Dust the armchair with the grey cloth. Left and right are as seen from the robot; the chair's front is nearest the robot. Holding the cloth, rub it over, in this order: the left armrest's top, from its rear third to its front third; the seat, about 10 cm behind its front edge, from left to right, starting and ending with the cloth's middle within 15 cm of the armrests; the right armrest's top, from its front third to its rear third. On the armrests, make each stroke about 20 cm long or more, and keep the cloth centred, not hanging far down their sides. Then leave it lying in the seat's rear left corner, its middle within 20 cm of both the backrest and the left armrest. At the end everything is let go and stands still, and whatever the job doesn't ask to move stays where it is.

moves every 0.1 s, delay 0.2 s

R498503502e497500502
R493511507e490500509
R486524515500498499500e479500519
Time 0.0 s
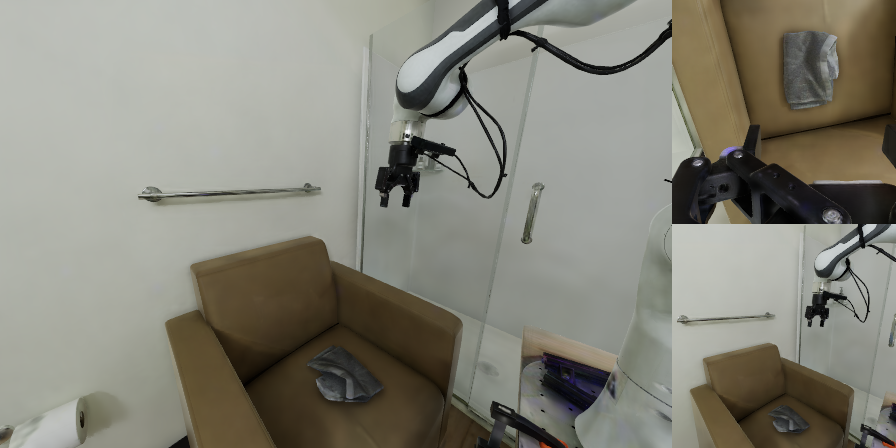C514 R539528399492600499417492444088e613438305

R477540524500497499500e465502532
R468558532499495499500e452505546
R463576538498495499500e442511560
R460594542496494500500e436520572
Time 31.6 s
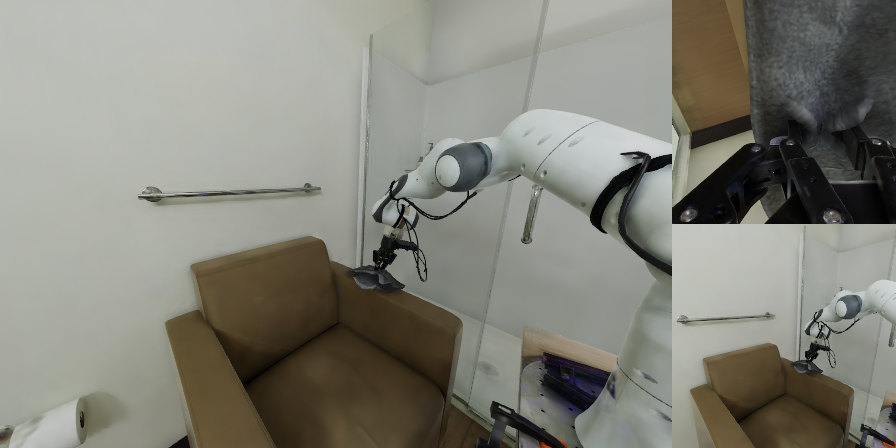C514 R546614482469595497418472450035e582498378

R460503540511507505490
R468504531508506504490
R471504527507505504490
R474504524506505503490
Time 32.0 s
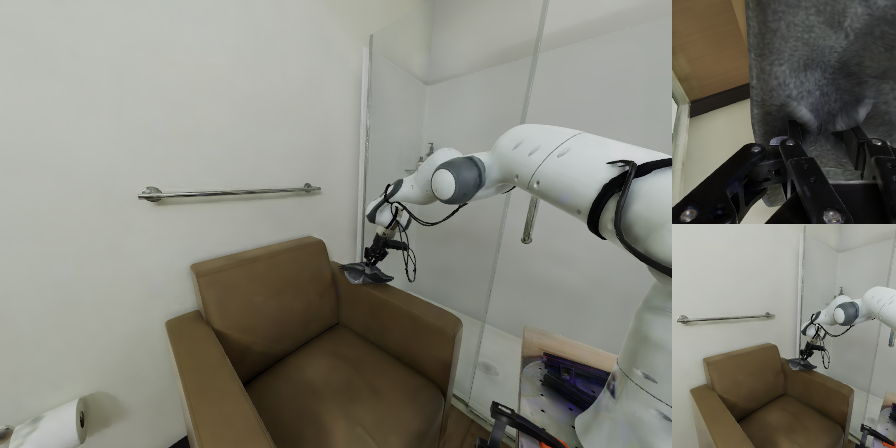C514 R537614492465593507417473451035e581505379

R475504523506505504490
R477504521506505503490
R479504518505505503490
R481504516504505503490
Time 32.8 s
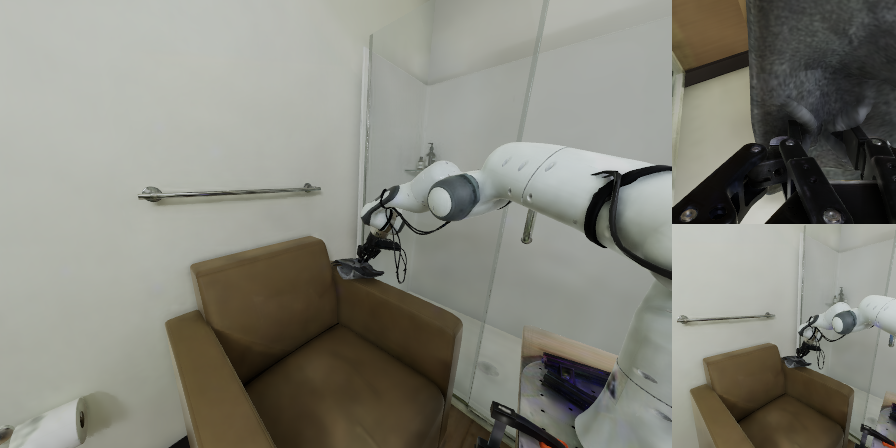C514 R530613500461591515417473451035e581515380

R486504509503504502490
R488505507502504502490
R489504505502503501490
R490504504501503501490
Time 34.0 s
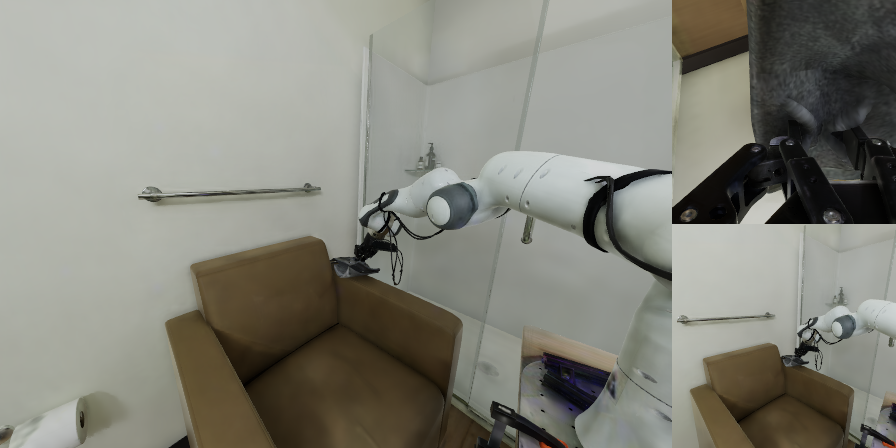C514 R527613503460589519416473453035e581519381

R499479493496499498490
R502456488492498496490
R504440472487495494490
R508429458483493492490
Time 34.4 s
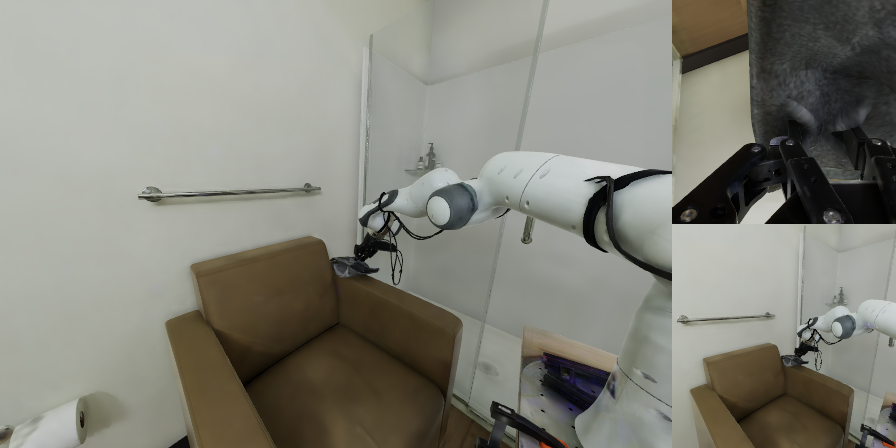C514 R526612503459589519416472454035e581517380

R510444447483493491490
R512465438484493491490
R510485429484492491490
R507495434486492493490
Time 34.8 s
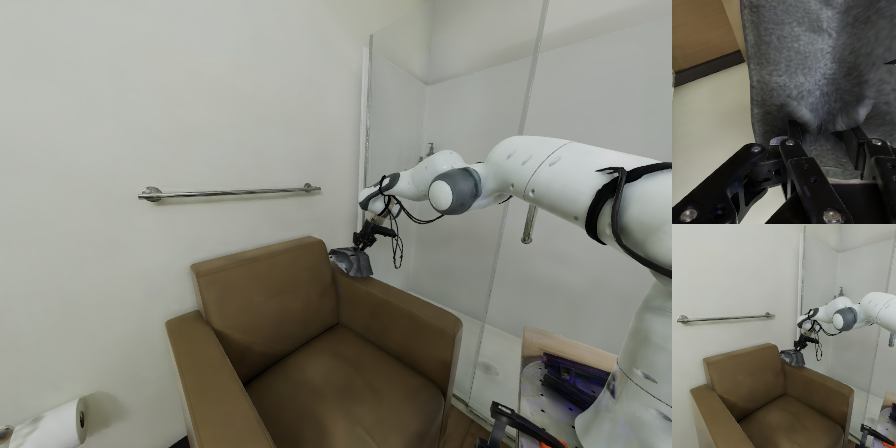C514 R526595497462592508417470453035e580508379

R503497430486491494490
R504496431487491494490
R508495429487491493490
R511492441489492494490
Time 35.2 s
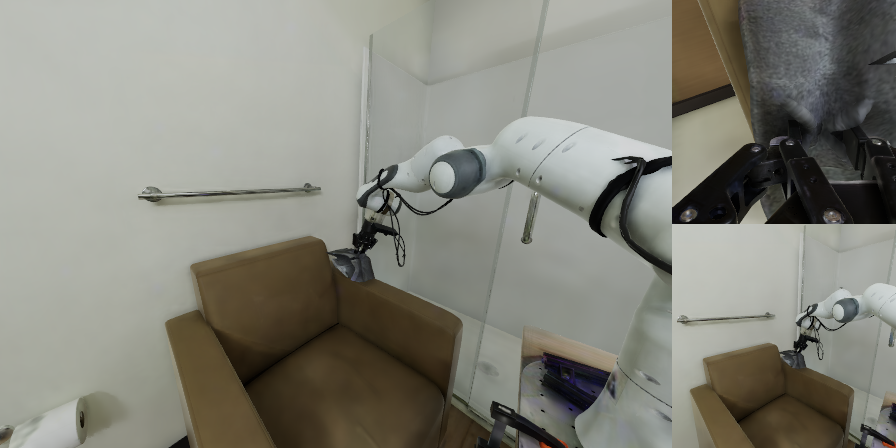C514 R523598484466594496418468452035e578499377

R510491441490492495490
R507491441491492495490
R504493436490492495490
R505492444492493495490
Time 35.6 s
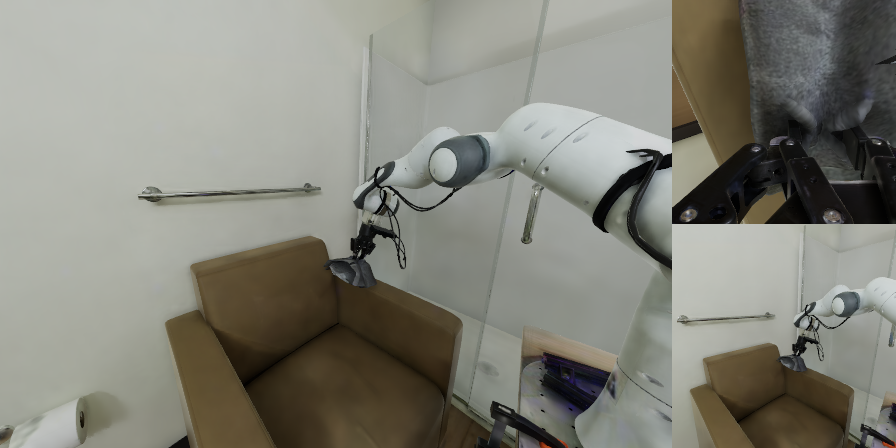C514 R521600471469594487420467451035e576493373

R500492446494493496490
R496492447496493497490
R491493446497493497490
R495493455498494497490
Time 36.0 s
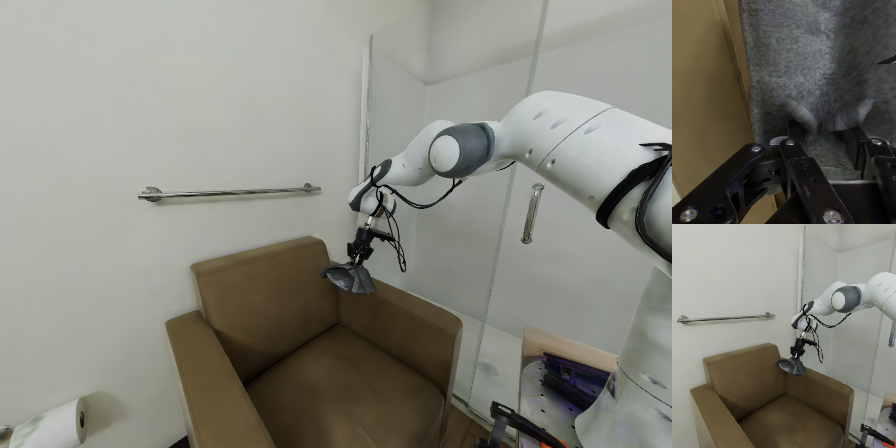C514 R517601459471594480422465449035e573488370

R494496456499494497490
R493499457499494498490
R490502455499494498490
R495500461500495498490
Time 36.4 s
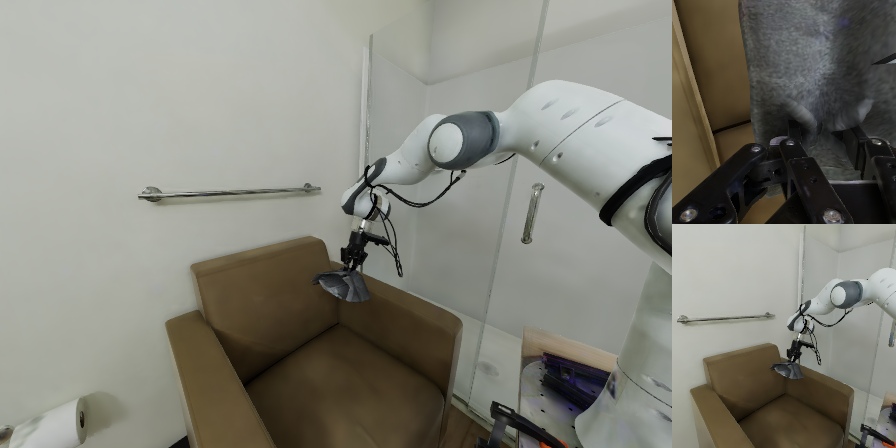C514 R509604449473594478424465446035e570485367

R493502462500496497490
R492504462500497497490
R489507460500498498490
R494504466
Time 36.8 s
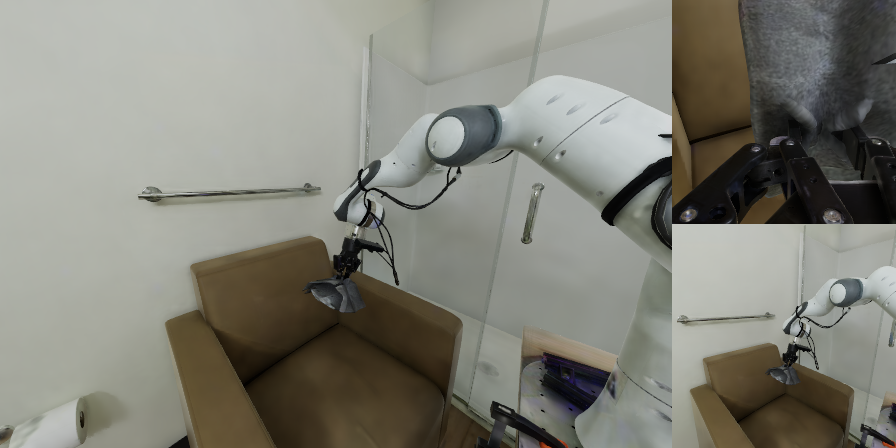C514 R502608440473594477426465443035e567485364

R493507466
R491510467
R488514465
R491511471
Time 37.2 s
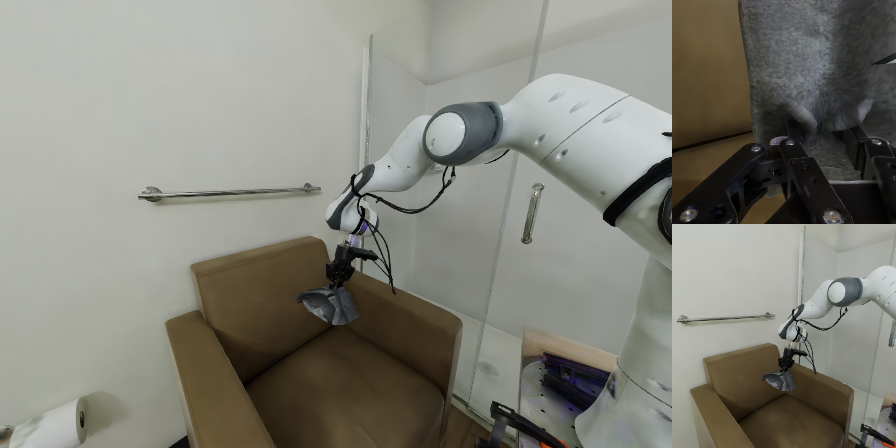C514 R496613432474594477427466441035e564485362

R489515472
R488518472
R485521471
R490517475
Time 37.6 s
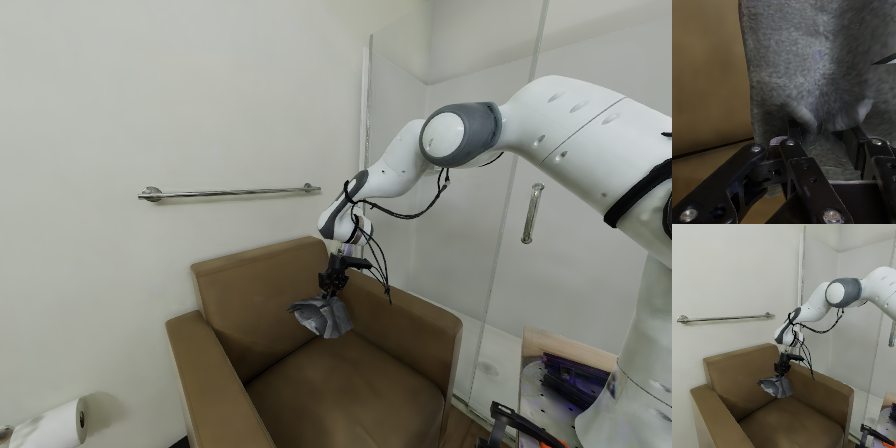C514 R489619425474594477427466441035e561487361

R488518475
R486519475
R482521473
R486516479
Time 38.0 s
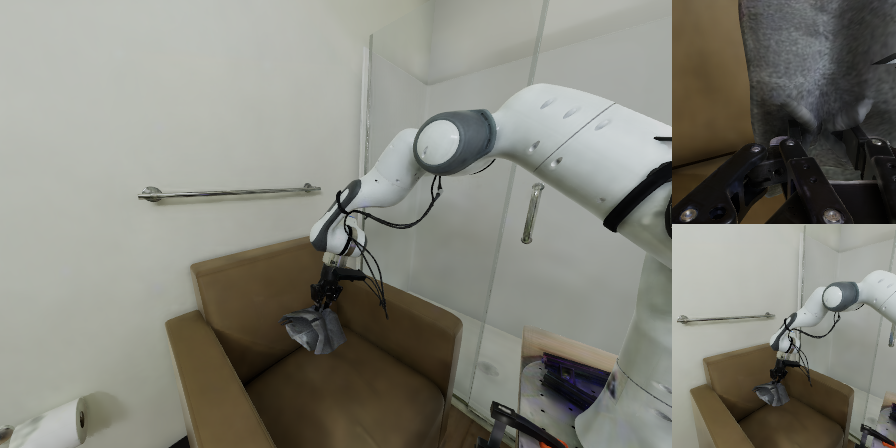C514 R483626417474594477426466441035e557491360

R484518479
R482519479
R479522477
R483517482
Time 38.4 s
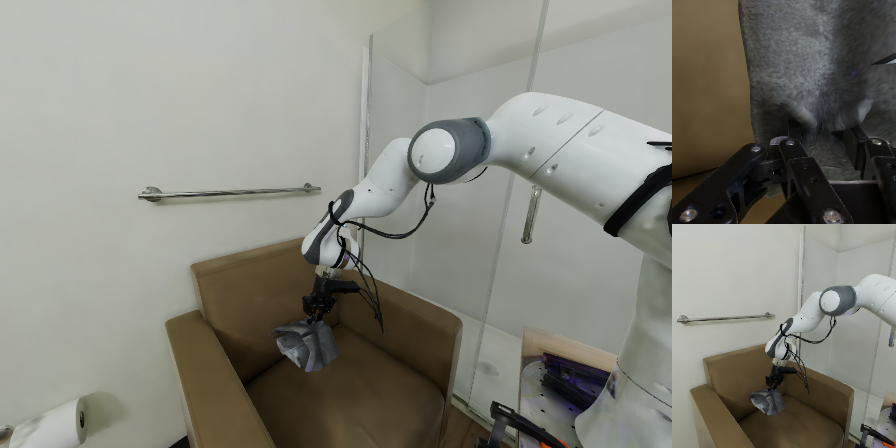C514 R477633410475594477426466442035e553495358

R482520482
R482523482
R479526481
R484522485
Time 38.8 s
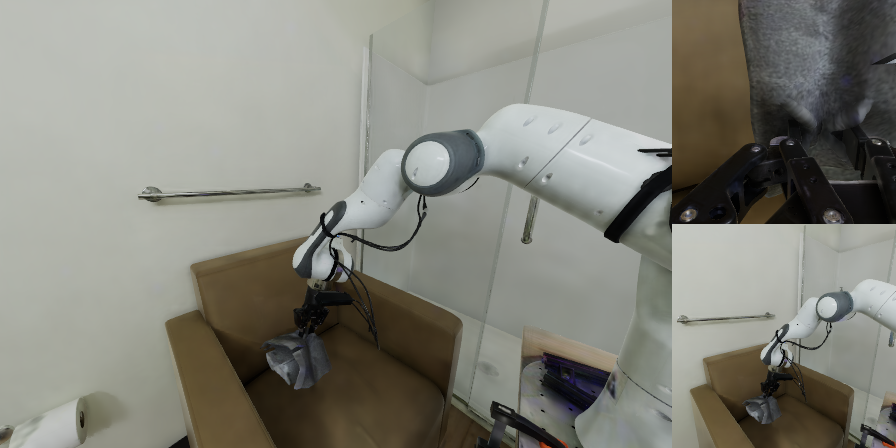C514 R471640403475594477426466442035e550501356

R485526486
R485529487
R484534487
R487528490
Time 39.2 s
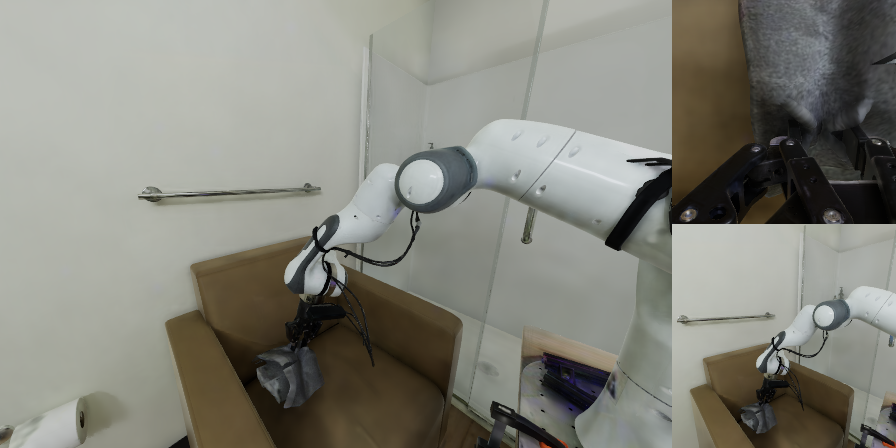C514 R465649397475594477426466442035e546509355

R489530493
R491529495
R493528497
R494525498
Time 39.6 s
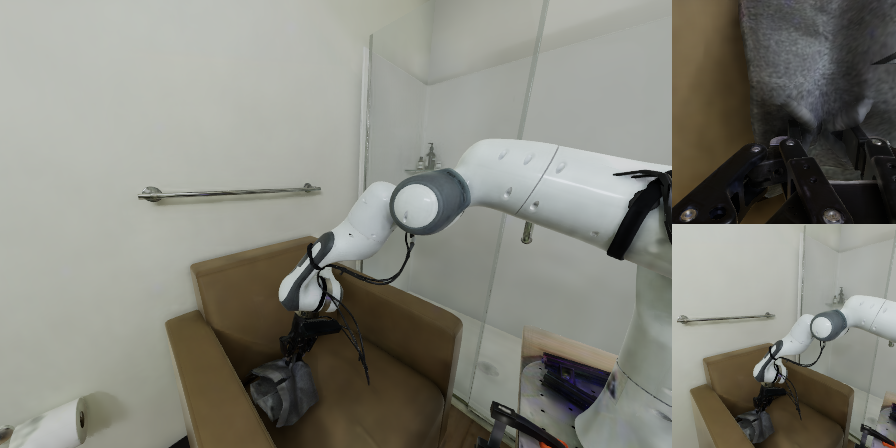C514 R462659393475594477426466443035e544518354

R495521499
R497516497
R499514497
R500511499
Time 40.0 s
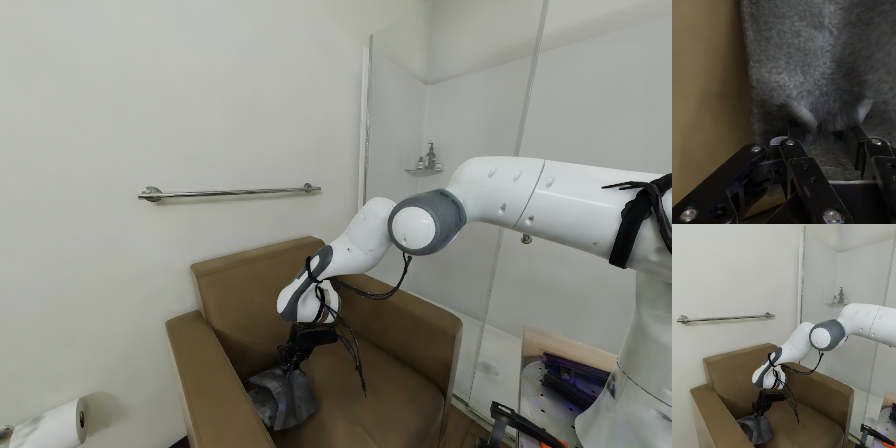C514 R460666393473594477426465443035e544526353

R501508500
R501508500499498498490
R502507500499498498490
R502507499499498497490
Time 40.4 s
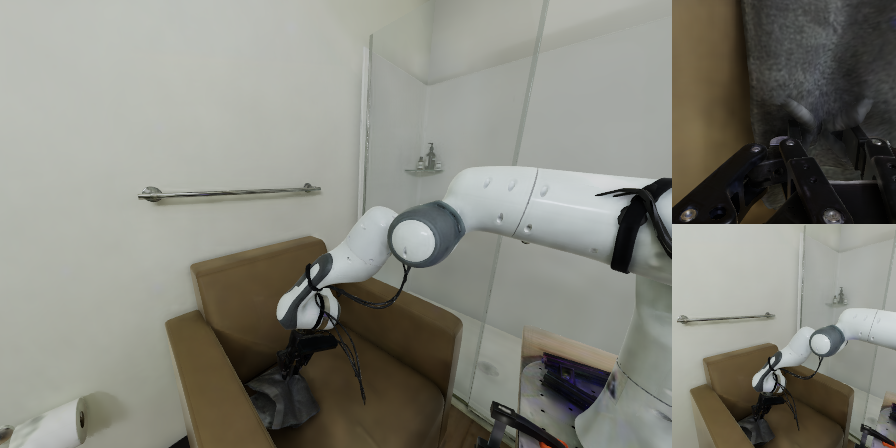C514 R459670393473594478425465443035e544531352

R503505498499498497490
R503502498499497497490
R504499497499497497490
R504498497499497497490
